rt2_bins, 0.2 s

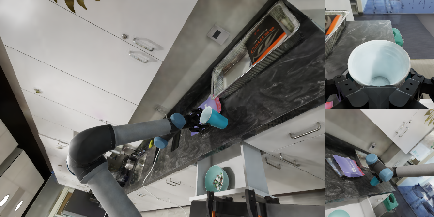R 548 28 334, 5 -84 -54, -100 -6 0, 85. Camera 57 -530 733, 59 78 -21, 23 -41 -88

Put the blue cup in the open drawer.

0 91 143 127 128 128 128 1
